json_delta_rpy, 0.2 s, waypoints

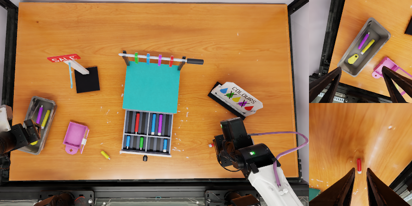R 198 -254 37, -2 0 -100, -97 -22 2, 23. L 252 411 115, 18 8 -98, 38 -92 0, 88. Camera 298 -3 755, 8 -2 -100, 0 -100 2

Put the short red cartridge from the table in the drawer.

{"right": {"position": {"x": 2.2, "y": 5.8, "z": -6.2}, "rotation": {"roll": 0.4, "pitch": -0.9, "yaw": 3.5}, "grip": 0.27}, "left": {"position": {"x": 0.0, "y": -0.1, "z": 0.0}, "rotation": {"roll": -0.1, "pitch": 0.1, "yaw": -0.1}, "grip": 1.00}}
